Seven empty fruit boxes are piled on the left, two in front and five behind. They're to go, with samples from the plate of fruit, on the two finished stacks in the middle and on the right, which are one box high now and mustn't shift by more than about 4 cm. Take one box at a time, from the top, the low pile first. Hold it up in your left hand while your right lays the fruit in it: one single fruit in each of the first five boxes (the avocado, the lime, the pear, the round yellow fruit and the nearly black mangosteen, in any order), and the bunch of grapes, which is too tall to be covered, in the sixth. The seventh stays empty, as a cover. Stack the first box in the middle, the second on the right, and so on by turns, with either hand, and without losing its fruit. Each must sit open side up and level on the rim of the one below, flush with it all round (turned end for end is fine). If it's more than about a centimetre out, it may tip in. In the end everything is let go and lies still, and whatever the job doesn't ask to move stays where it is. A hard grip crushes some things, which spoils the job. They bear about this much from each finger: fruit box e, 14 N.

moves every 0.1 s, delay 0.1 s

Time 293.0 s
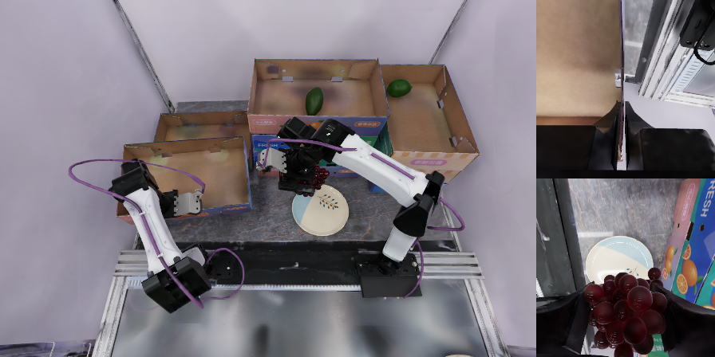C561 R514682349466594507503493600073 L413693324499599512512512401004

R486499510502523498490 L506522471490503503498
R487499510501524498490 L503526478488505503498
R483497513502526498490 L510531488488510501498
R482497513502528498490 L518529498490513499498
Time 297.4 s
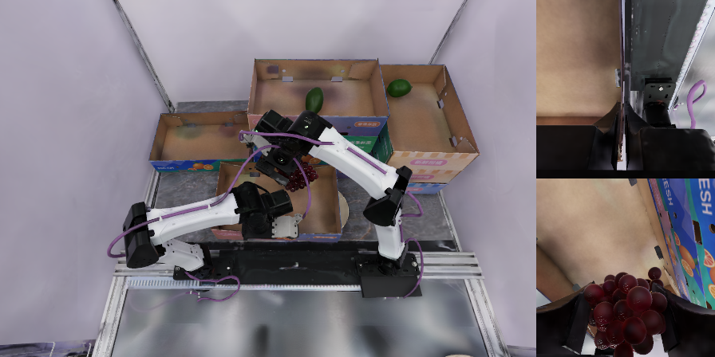C561 R506679355475594522548492588073 L481704313505600502497502400004

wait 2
R500515499500499499490
R499530498
R499535498501499498490
R496533500503500500490
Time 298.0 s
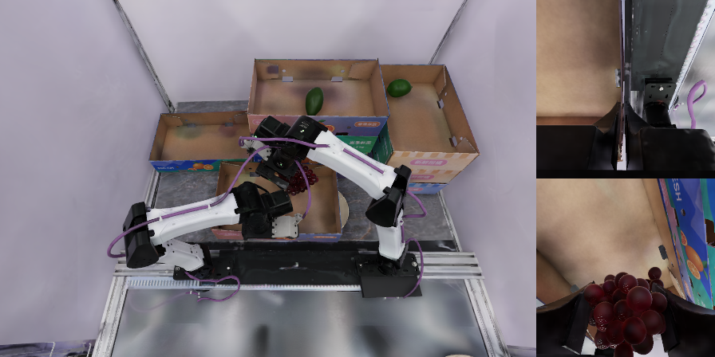C561 R507687354479596520547492588073 L481704313505600502497502400004

R492527504505500503490
R493527504506500503490
R495524505505500503490
R495522505505501503490
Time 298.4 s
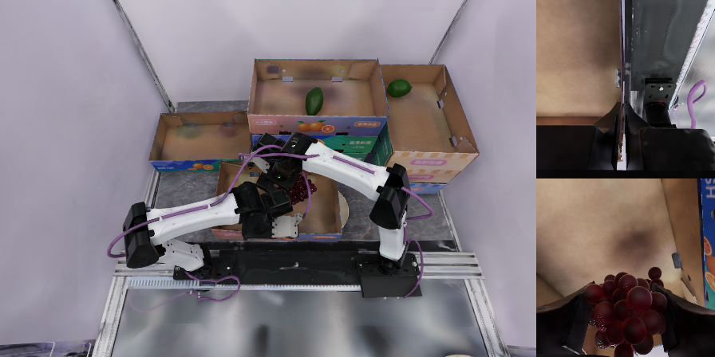C561 R507700353482597519546491589072 L481704313505600502497502400004

R495514506505501504490
R496509506505501504490
R496500505504501504490
R497495504504501504490
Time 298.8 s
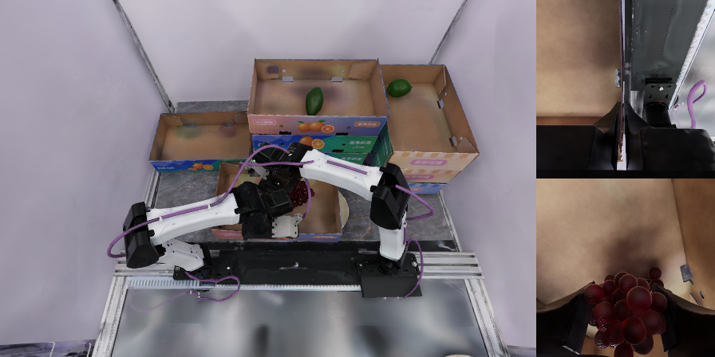C561 R506708353482596520546490588072 L481704313505600502497502400004

R499492503503501503514
R501493502503501502513
R502493501503501501512
R503494501
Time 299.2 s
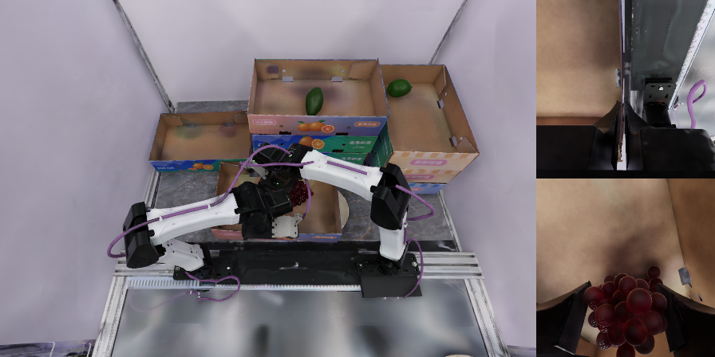C561 R505708354480596522546490588084 L481704313505600502497502400004

R503495500
R502498500
hold
R501502499
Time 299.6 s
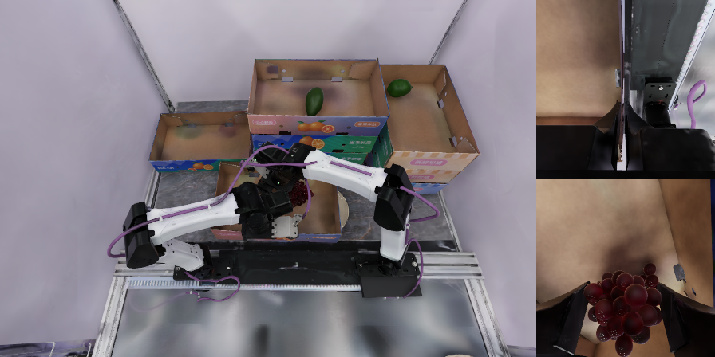C561 R505706354479595524546488588084 L481705313504600502497502400004

R501502499
R502497499
R502493499
R504479498
R505466498
R505453497500499502500
R507448495500498504500
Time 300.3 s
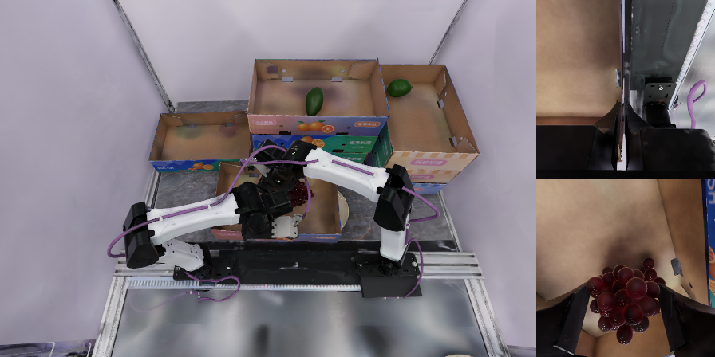C561 R506702354480595524547488588084 L481705313504600502497502400004

R518458493499494508500
R527466492499491512500
R532478487500487517500
R532487486501486521500
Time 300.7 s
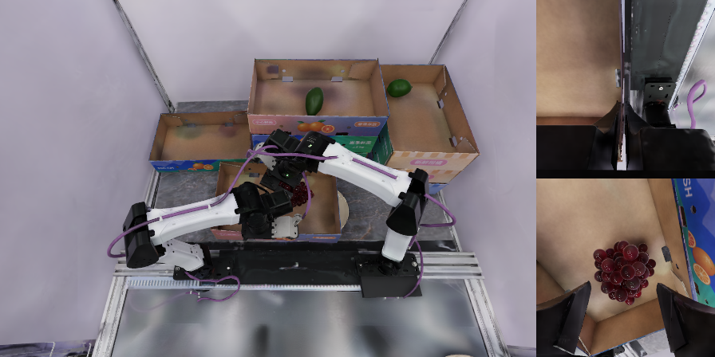C561 R511690351472593525545490589084 L481705313504600502497502400004

R524494480502483524500
R516496476503482526500
R502496484503485521500
R498494481503485521500
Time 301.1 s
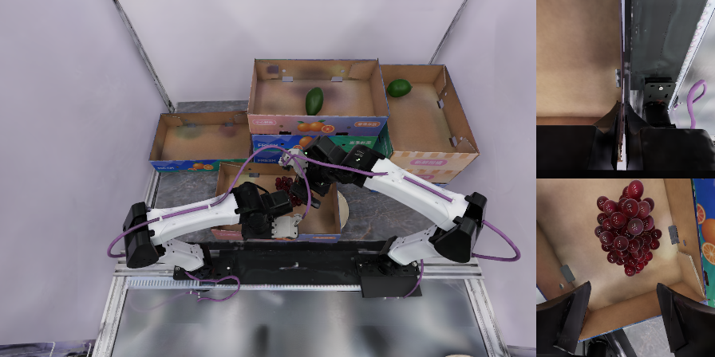C561 R525689343453586522537496593084 L481705313504600502497502400004

R497493477503484522500
R499498479502486518500
R500493473503486520500
R495489470504485522500
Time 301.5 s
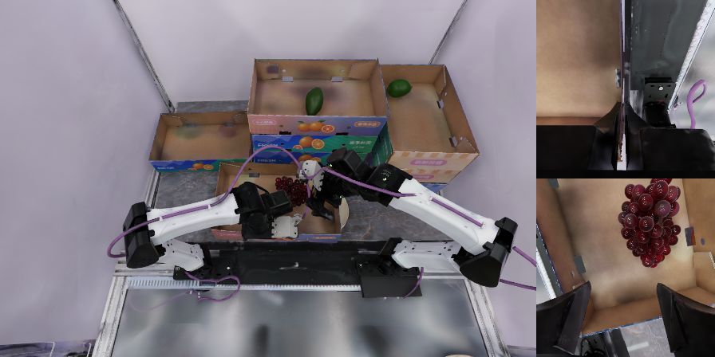C561 R528689335438576519528499596084 L481705313504600502497502400004

R494494474502486518500
R493493471502486518500
R488490473502486518500
R488495471501487516500
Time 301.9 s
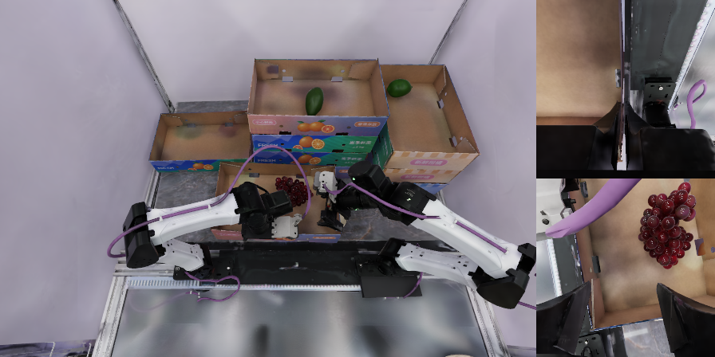C561 R530687327424563516520499598084 L481705313504600502497502400004

R488495477500489512500
R486491481500491512500
R485491485500492511500
R486495484499493509500
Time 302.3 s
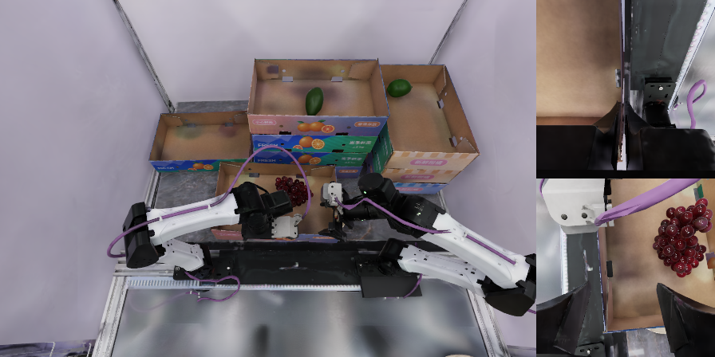C561 R529687320417554512512498599084 L481705313504600502497502400004

R487493485499493508500
R487492488499494508500
R488493490499495507500
R489495490499495507500
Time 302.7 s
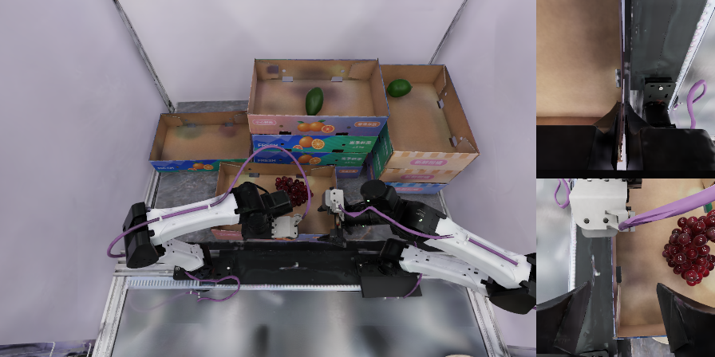C561 R528686316413549508508498600084 L481705313504600502497502400004

R490494490499495507500
R491494493500496506500
R491494496500497504500
R492495498500498503500
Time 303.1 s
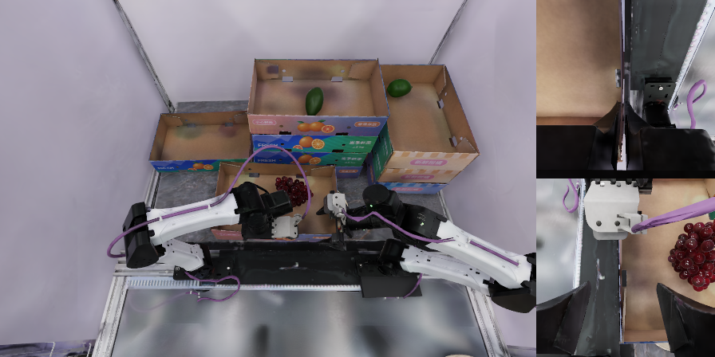C561 R527686313411545505505498600084 L481705313504600502497502400004

R493496500
R493496501
R493497501
R494498500
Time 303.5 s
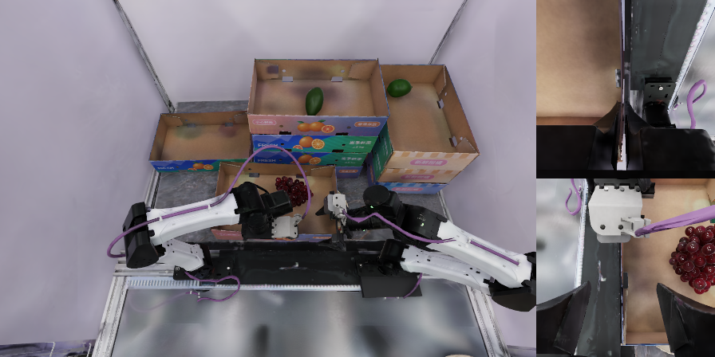C561 R526685313410544505505498600084 L481705313504600502497502400004

R496499500
R497500499
hold
hold
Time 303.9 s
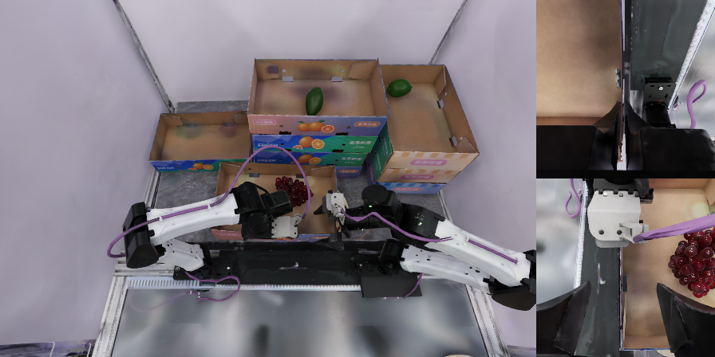C561 R525685313410543505504498600084 L481705313504600502497502400004

hold
hold
hold
R499513499499499501462
R497526498499499501462
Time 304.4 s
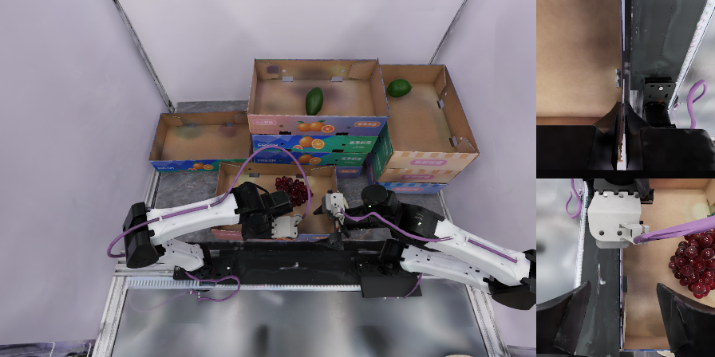C561 R524685313410543504504498600079 L481705313504600502497502400004

R495538497499499502473
R494539497500499503500
R492529499501499506500
R491521501502500507500
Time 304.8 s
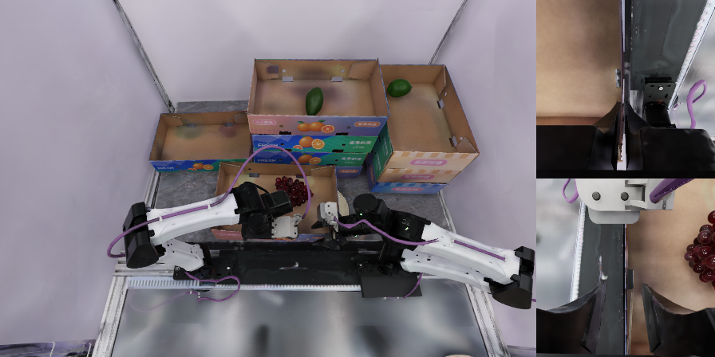C561 R524699311411546501502502600046 L481705313504600502497502400004

R491507503503501507500
R493498503503501506500
R495494504502501505500 L502500501
R498496504502502503500 L502500501
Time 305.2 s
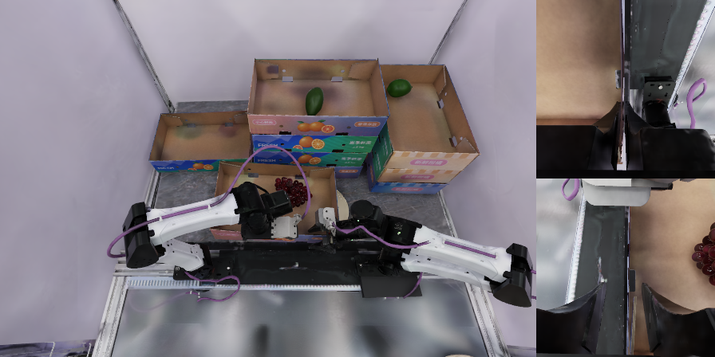C561 R522704311409542501501501600046 L481705313504600502497502400004

R500499504501502501460 L502500501
R501501503501502500460 L502500501
R501500503501501500467 L502500501
R501500500500500500495 L502499501
